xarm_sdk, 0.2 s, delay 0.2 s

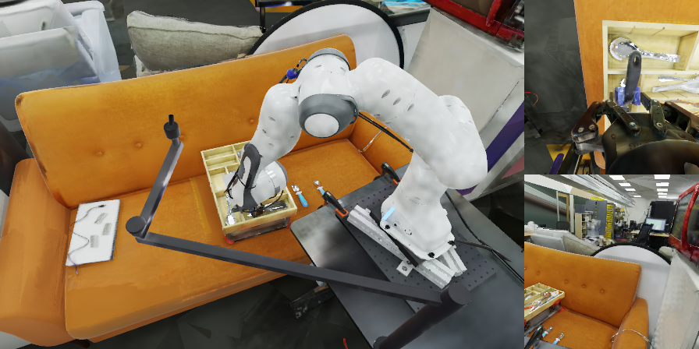R 376 333 174, 0 2 -100, 98 -19 0, 62. Camera -259 655 1265, 55 -31 -78, -49 -87 0
arm.set_servo_cartesian([375.5, 333.5, 173.9, -180.0, -1.1, 79.3])
arm.set_gripper_position(608)

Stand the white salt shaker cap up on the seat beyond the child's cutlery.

arm.set_servo_cartesian([386.3, 324.9, 228.7, -179.8, -1.4, 81.6])
arm.set_gripper_position(612)
